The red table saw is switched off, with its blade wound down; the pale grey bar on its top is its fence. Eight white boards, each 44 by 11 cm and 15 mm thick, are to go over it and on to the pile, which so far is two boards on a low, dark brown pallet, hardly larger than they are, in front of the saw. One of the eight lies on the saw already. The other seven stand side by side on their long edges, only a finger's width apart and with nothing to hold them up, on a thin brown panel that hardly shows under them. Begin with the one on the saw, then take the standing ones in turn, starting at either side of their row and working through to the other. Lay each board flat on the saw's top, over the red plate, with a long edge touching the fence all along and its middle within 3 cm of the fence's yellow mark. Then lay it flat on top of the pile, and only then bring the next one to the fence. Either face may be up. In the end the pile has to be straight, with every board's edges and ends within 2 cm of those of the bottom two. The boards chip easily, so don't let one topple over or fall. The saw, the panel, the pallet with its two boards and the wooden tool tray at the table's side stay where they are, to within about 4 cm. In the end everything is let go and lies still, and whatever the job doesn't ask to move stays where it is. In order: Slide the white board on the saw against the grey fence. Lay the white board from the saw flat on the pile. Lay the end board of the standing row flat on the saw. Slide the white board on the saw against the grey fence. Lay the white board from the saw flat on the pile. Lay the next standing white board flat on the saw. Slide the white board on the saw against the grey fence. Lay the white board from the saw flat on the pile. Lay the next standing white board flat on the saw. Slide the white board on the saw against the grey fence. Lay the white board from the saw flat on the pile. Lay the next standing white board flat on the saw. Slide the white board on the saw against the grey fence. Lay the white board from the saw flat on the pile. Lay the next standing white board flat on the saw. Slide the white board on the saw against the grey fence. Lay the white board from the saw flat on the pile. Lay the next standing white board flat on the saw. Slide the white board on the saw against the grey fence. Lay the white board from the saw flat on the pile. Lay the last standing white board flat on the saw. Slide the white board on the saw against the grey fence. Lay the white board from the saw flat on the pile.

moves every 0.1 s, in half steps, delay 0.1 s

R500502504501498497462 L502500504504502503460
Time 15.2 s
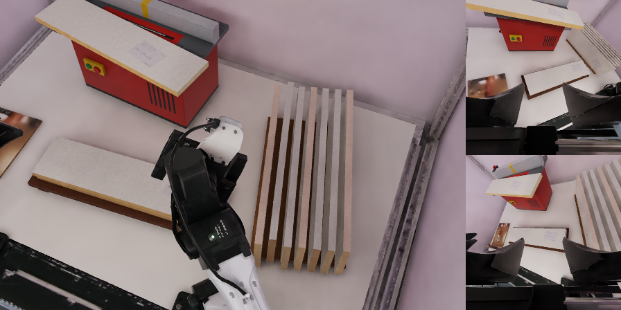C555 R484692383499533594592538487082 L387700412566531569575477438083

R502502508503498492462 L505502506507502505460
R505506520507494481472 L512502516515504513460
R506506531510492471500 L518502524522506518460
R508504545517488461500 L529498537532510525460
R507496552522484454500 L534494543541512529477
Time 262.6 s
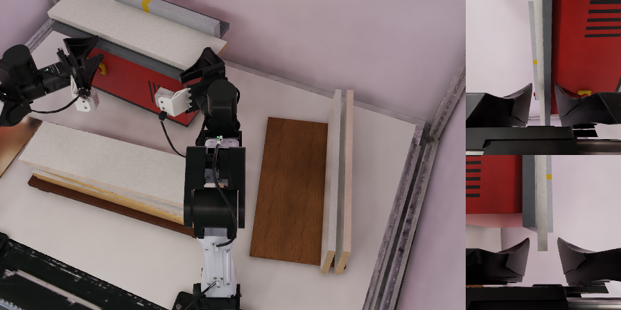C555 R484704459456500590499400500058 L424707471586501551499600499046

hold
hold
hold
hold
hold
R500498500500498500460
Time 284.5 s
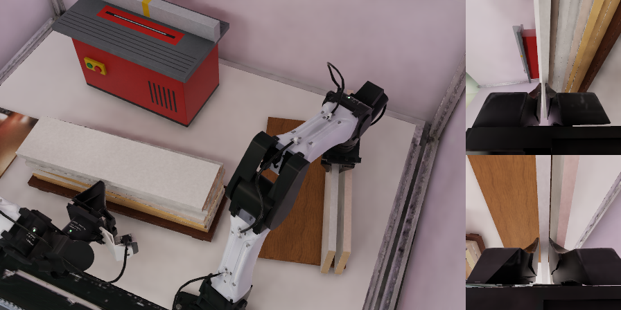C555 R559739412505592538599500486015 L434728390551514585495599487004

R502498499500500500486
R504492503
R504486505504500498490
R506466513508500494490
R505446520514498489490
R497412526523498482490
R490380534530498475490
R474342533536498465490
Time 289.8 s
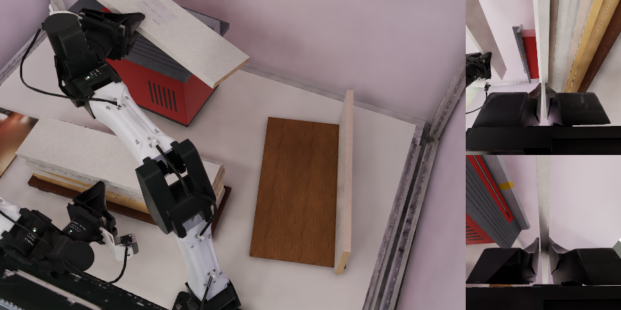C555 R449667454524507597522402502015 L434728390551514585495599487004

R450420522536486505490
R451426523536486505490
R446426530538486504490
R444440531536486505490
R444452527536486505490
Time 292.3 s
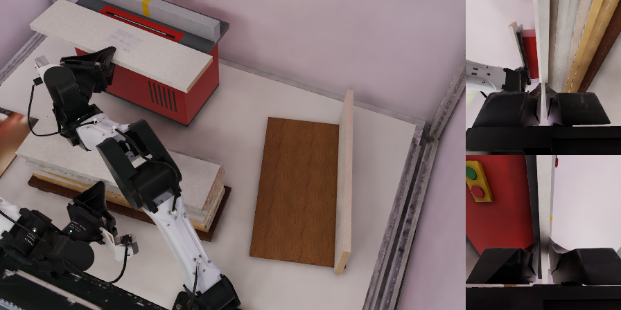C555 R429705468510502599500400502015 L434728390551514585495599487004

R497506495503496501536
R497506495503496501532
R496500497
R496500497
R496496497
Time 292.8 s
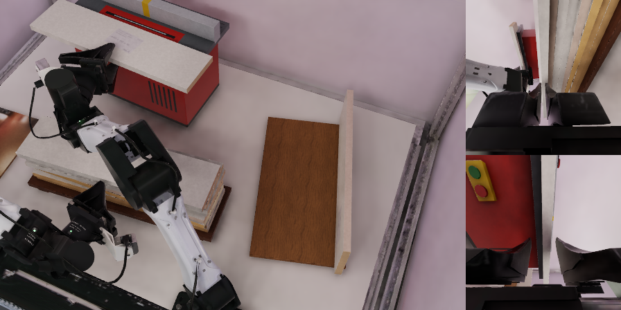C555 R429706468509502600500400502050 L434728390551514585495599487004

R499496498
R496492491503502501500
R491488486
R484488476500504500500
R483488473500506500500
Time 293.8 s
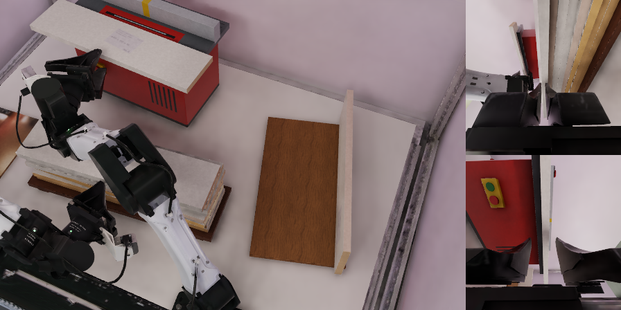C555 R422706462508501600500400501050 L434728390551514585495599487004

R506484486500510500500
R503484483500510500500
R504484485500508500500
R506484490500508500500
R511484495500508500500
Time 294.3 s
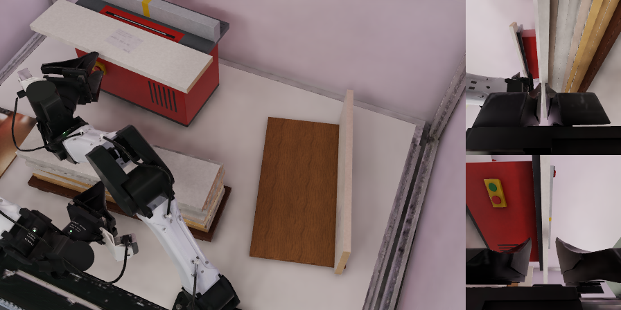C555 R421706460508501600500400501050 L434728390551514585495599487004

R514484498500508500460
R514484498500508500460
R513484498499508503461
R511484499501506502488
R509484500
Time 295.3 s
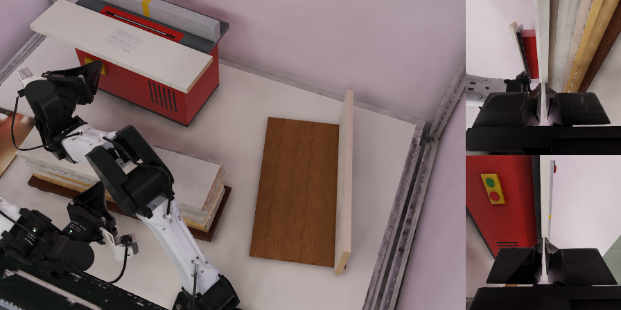C555 R422705460512501599499400501000 L434728390551514585495599487004

R502490499
R502492499
R503494501
hold
hold
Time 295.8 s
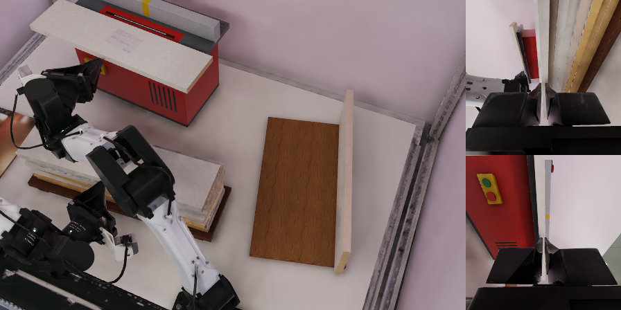C555 R422704459512500599500400500000 L434728390551514585495599487004

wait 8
R503502505
R506502513500496500500
R515500531500492500500
R524500546500488500500
R534500561500484500500
R536500567500482500500
R532498567500476500500
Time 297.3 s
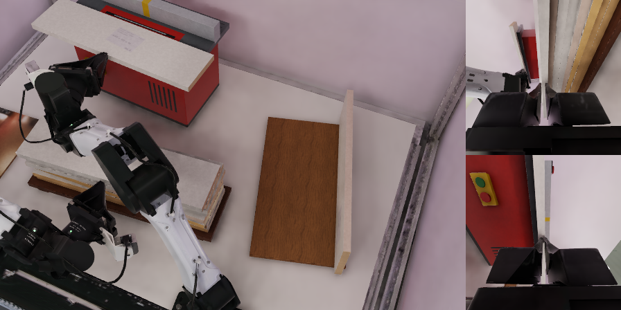C555 R426704466506501600500400501000 L434728390551514585495599487004

R531498565500474500500
R526498559502474499500
R521498552502474499500
R512498539502478499500
R508498530502482499500
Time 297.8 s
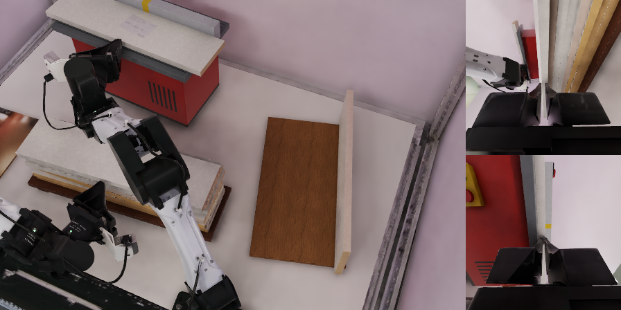C555 R430704476492501600500400501000 L434728390551514585495599487004

R517500525500492500500
R524500522
R529500519
R531500518
R528500511500508500500
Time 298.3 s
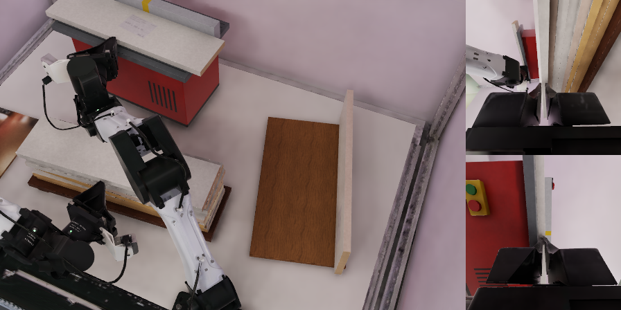C555 R428704476485501599500400501000 L434728390551514585495599487004

R523500502500512500500
R516500481500520500500
R506502462500528500500
R512500432500528500500
R511500408500524500500
R506500415500514500500
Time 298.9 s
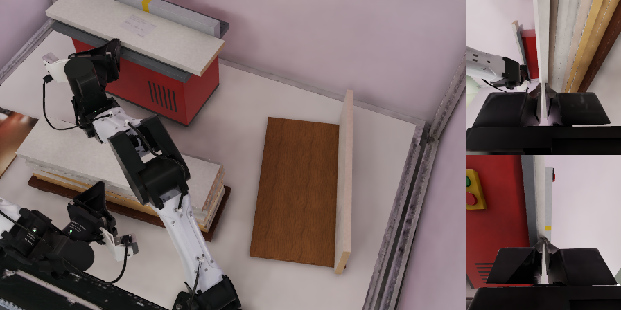C555 R432705472496502600499400502000 L434728390551514585495599487004

R512492414504500503540
R524490420504490505540
R534502419503486501540
R541498427504480503521 L498492501500502500500
R543494437506474504517 L494486501
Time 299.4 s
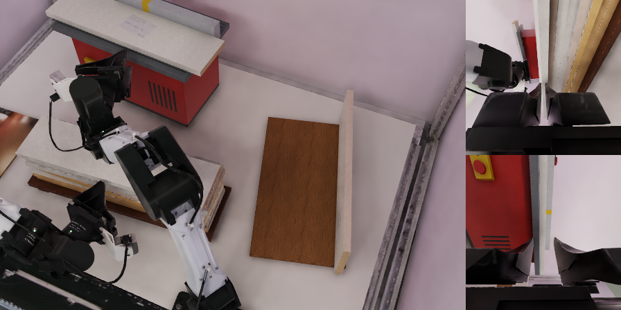C555 R439703458495503600498400503049 L434728390551514585495599487004

R554502441504472503509 L491478500501504497500
R558504445504470503500 L485460510500508496505
R553504448504468503500 L477444518499510494505
R547506451503466501500 L476428525500514491500
R547512455503464501500 L480422541499516489506
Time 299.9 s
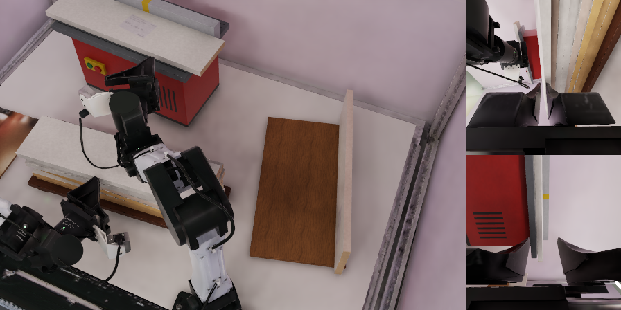C555 R457701449484501599499400501058 L430724392555513583493599489008

R544516459502464499500 L479426554500518491506
R544518461501464497500 L480428569503518492505
R519518471499468498500 L490440554503516492500
R516520479499470498500 L493448554504520494508
R517524485498470496500 L495454558505524496507
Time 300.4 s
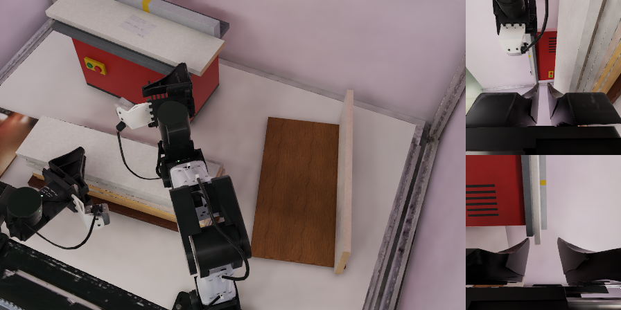C555 R472699444473499596500400499058 L425713402561510578495599490016

R536534487496470497500 L489456574505524496505
R530530488496474497500 L491458560504522494500
R516524497496474497500 L498460556505526493508
R504524509499472498500 L503470556505530497508
R510526520497474499500 L497474572506530499506
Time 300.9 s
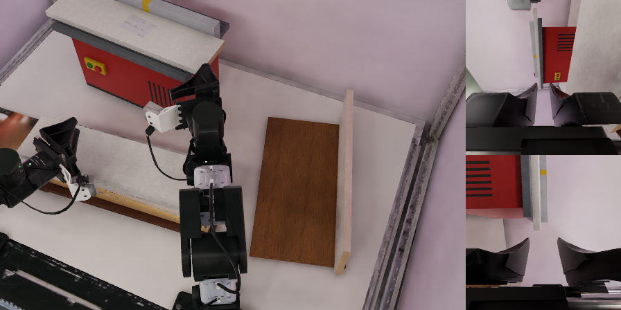C555 R483700444465500594500400500058 L420707417567508574496600493029

R509524523497478499500 L499472558505526497500
R496522533497482499500 L506476550505532497507
R481516540499482498500 L511484550506534499507
R481518549499484498500 L506486564506536499505
R484522541497488499500 L504484549505530497500
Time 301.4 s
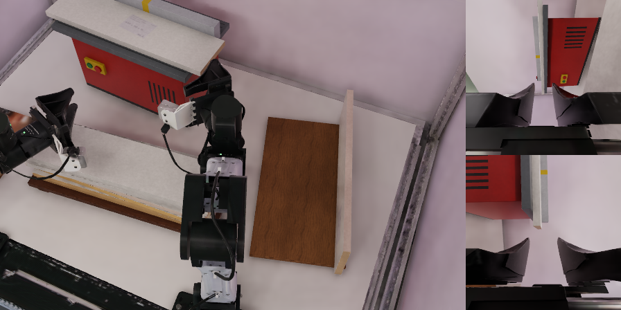C555 R488701449459500591500400500058 L416704432571506570497600494036

R479524535497492499500 L514482542506532495507
R468522531497492499500 L520480546506534495507
R464522535499492498500 L520476564508534494505
R467524529497494499500 L513464554510526489500
R463526524497494499500 L524442550515528484500
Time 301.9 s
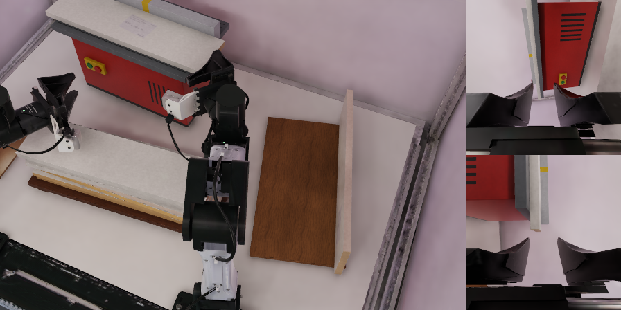C555 R489701455458500591500400499058 L412712448576514563490599490042

R458526523497494499500 L532430553519528480500
R455524526497494499500 L533432573520528482500
R462526523 L520438561519520484500
R467528518 L526438550519520484506
R471528514 L530436539521518483506
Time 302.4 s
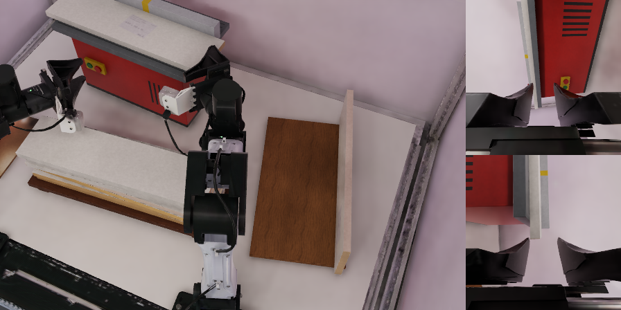C555 R487701458457499590500400499058 L415712460582511556493599490043

R468528513 L529440546519516484500
R468528513 L521448548518510487500
R470526512 L514446533516508488500
R471526509 L515442526517508490500
R473526509 L514444524517506490500
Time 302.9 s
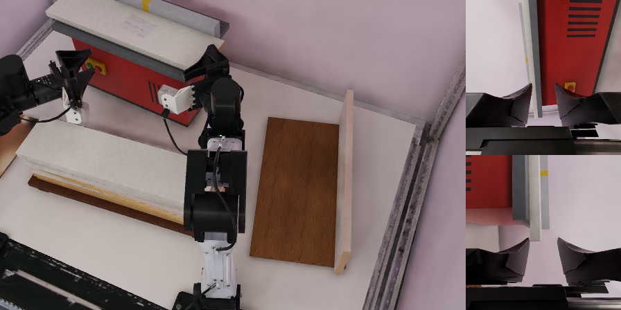C555 R486701459457499590500400499058 L419712466585508552495600492048

R473528509 L513450527515506490500
R473528509 L511456528514504491500
R475526508 L510456526514504491500
R487514504 L509452523514504491500
L508450521515504490500
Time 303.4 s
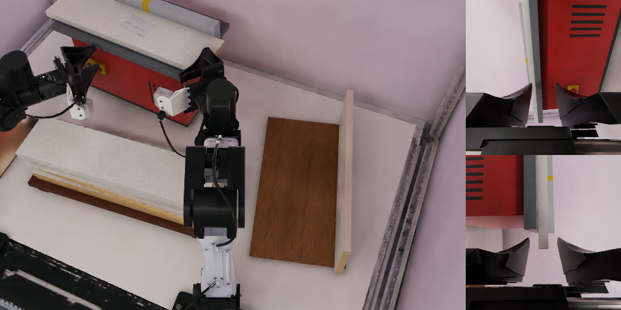C555 R483705460455502589500400502058 L421713469586508551495600493048

R502494499 L506452522514504491500
R502496499 L505452520514502491500
L503452516514502491500
L502452513514502491500
L502452513514502491500
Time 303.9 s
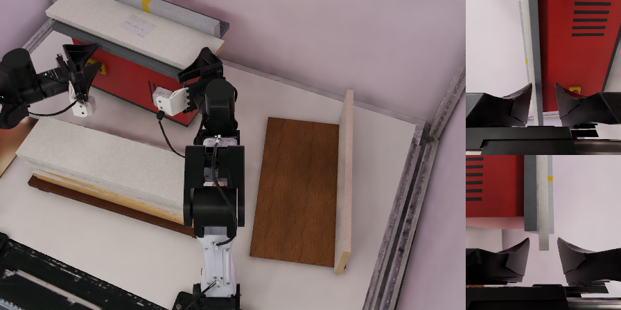C555 R483705460456501590499400501058 L422712470586507551495600494048

L501454511514502491500
L501454511512502492500
L501458511512502492500
L501470506508502494500
L502486499
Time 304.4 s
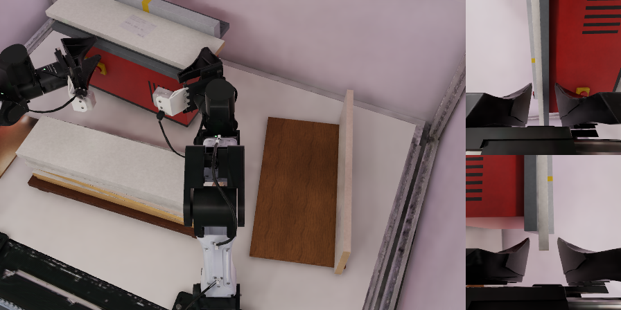C555 R483705460456501590499400501058 L422707472586501551499600499048

hold
L502506499
L500506500
L500508500
L500506500
L500506500
L500506500
L500504500
L500504500
hold
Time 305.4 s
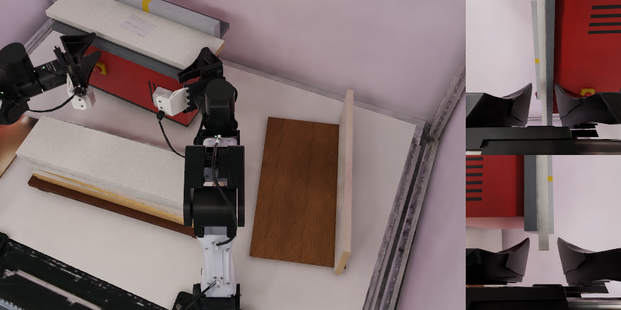C555 R483705460456501590499400501058 L422706472587500550500600500048

hold
R499500498500500500460
R499500498500500500460
R499500498500500500460
R500500500500500500480
R500500500500500500485
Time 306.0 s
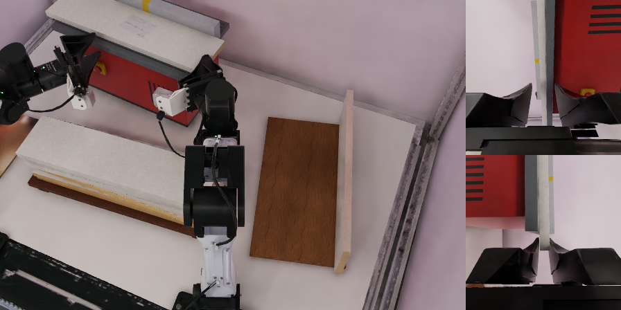C555 R483705460456501590499400501015 L422706472587500550500600500048

R500498500500500500486
R500498500502500499486
R495494494
R492490488500504500490
R478482473501510502490
R466472457501516502490
R451468439501522502490
R444468434501526502490
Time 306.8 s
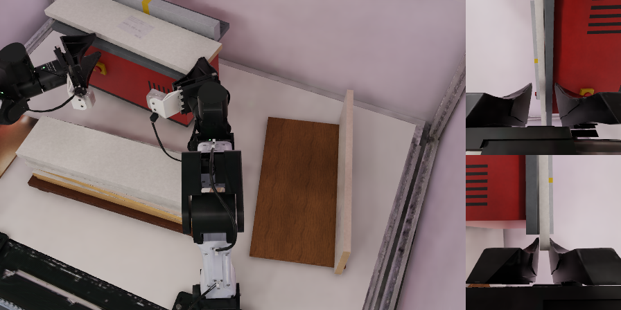C555 R479704455461502592499400502015 L422706472587501550499600500048

R461472450503522501490
R463480456505522502490
R470484461505522502490
R471486458505524502490
R485486469505520502490
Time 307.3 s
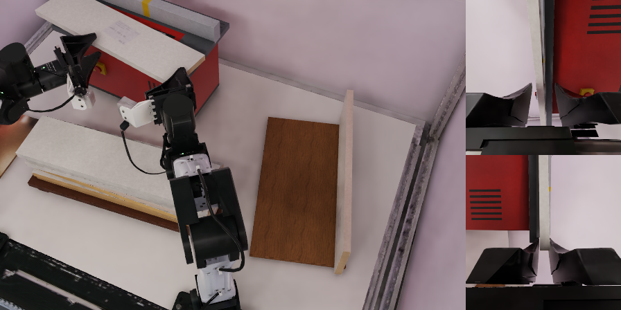C555 R468702446470503595498400503015 L422706472587501550499600500048

R490488474505518502490
R493492477504516503490
R491494476504516505490
R491494477504516505490
R495496480504514503490
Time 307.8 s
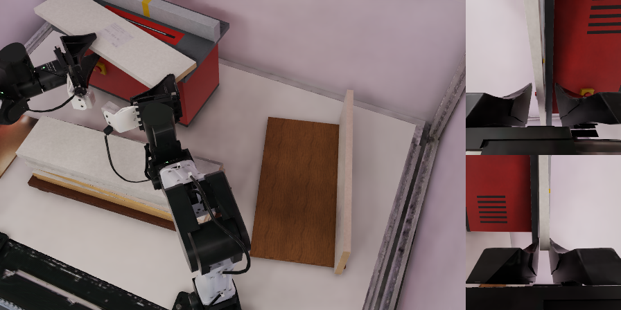C555 R464703443476503597498400503015 L422706472587501550499600500048

R498494483504514503490
R499496485504512503490
R499498485504512503490
R499500485504512503490
R503500488504512503490
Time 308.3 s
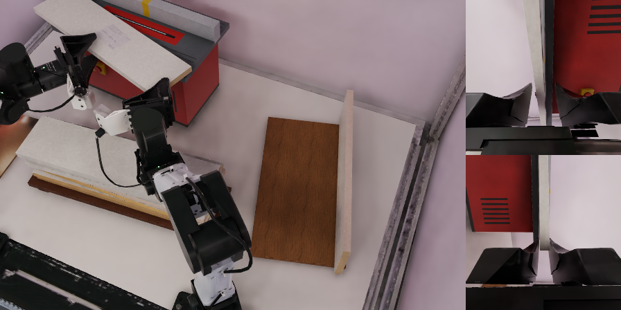C555 R461703440479503598498400502015 L422706472587501550499600500048

R507498492504510503490
R509498496504508503530
R510498497504508503530
R510498497504508503527
R507496497504506503500
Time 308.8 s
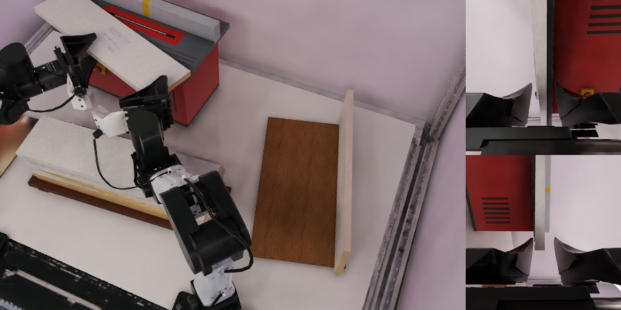C555 R461702440482501598499400501044 L422706472587501550499600500048

R504502498
R499506498
R497508499
R496508500
R496506500
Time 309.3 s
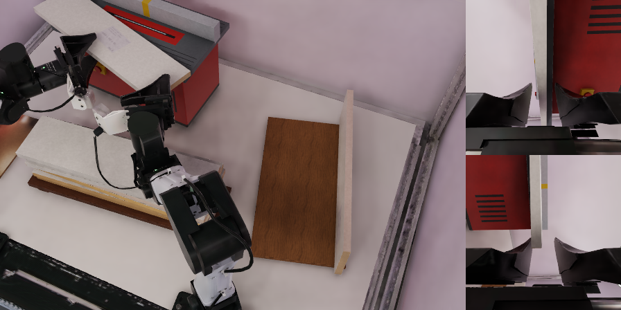C555 R462702439484500599499400500044 L422706472587501550499600500048

R496506500
R498506501
R498506501
R498506501
R498504501
R498504501
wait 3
R508502494 L500500500500500500460
R518502487 L500500500500500500460
R542500471498500501500 L500500500500500500463
R566488457500502504500 L500502500498500501486
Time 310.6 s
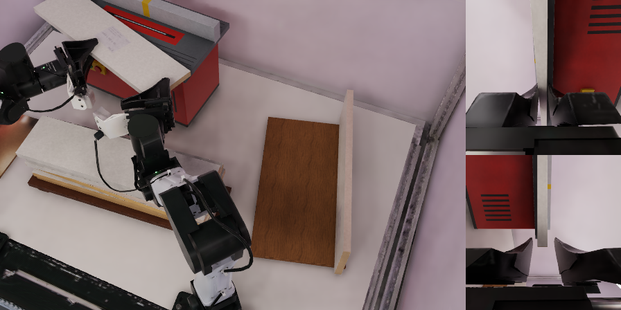C555 R462705438484503599498400502044 L422706472587501550499600500016

R563476461503502505500 L499502498498500501486
R572474465503504510486 L500502500500500500486
R572488470496504511486
R584504466491504509490
R565504473493504508500
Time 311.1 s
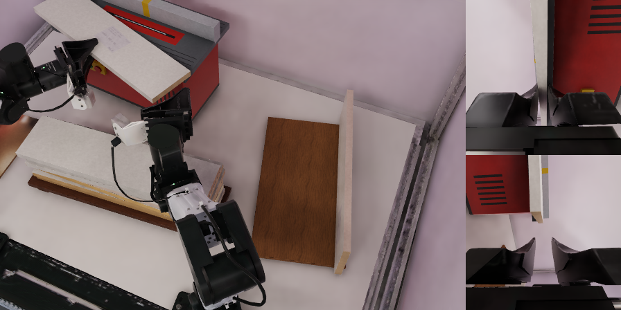C555 R477703430488501599503400502031 L422706472587501550499600500016

R564502476490504511500
R565510478486506513500
R581514474484508517500
R571510477486508513500
R567514479484508517500 L499494498
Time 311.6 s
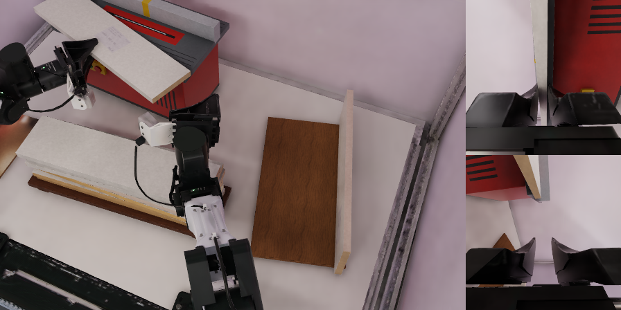C555 R492701426496504600511401504031 L422706472587501550499600500016

R566520480481508520500 L499484498504500498490
R580520477478512524500 L499478498505500497490
R592510474478516528500 L496450497513500494490
R586502476480516532500 L495424494520500490490
R571492481483514530500 L495410494523500489490
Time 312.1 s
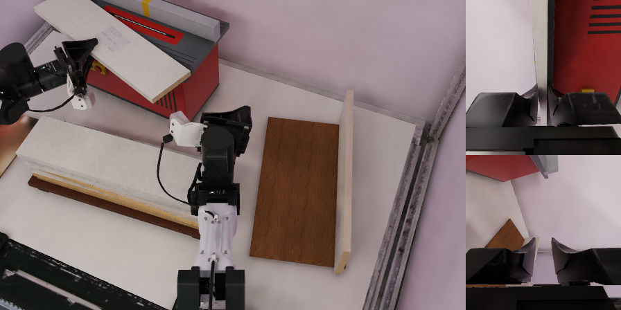C555 R508706422506516599525404514031 L422706472587501550499600500016

R559492485485512529500 L492382488532500487490
R553496486484512527500 L490352485539500484490
R535494490490508520500 L491354486540500481490
R519492493494504514500 L494358487540500481490
R523496493492504515500 L492328488549500477490
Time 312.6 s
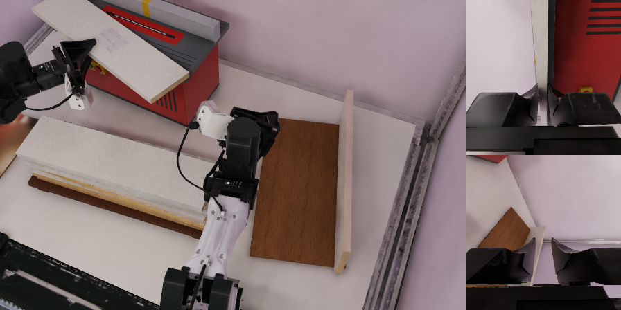C555 R519706419512525596540410518031 L422706471587503550498600498016

R520492495494504512500 L492328488550500476490
R521484497498504510500 L492330488550498476490
R508482498 L492332488550500476490
R503482501 L492334488549498477490
R504478500 L490334489550498476490
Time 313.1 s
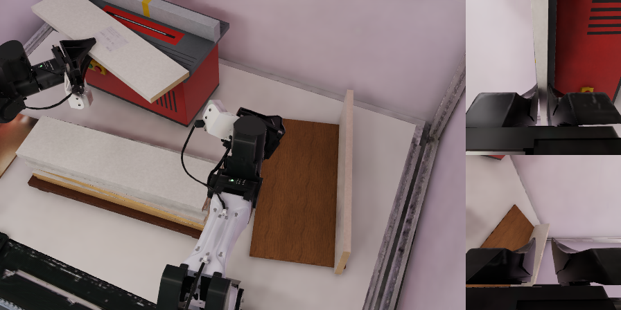C555 R520708418513529595544413521031 L422705471587503550498600498016

R505476502 L492334488550498476490
R505478502 L490340489549500477490
R504486500 L492364488543500479490
R520500495495506507500 L490378483539500479490
R538508491487512515500 L490396478533500482490
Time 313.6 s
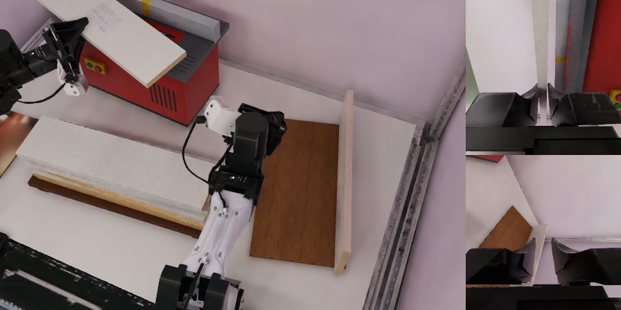C555 R521705419513528595545413519031 L421687470586488550505599514016

R553508490484516521500 L489404477530498483490
R539510493486512518500 L491426482523500487490
R533520491485512520500 L486422471522496485490
R532526489483514524500 L482420458517494485490
R541522489482516527500 L481426451515492484490
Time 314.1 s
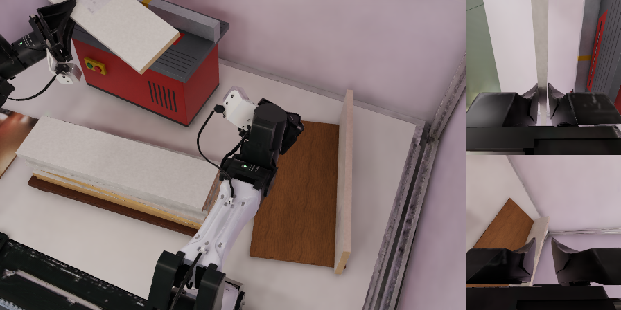C555 R530705417518535592555419520031 L419673467584476548512595527016

R548520488483520528500 L480438436503488483490
R545522487481520529500 L481460432490486485490
R536526487481516529500 L484492443479484488490
R540528487478518533500 L488528448463482493490
R542530486476520534500 L494562454449478496490
